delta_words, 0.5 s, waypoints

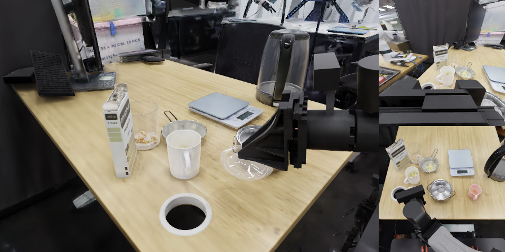R 94 236 329, -90 19 40, 41 2 91, 23. Camera 348, -1 49 87, 100 2 0

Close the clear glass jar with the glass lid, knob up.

R left 76 up 48 away 81 ccw 7 tipright 3 close 23
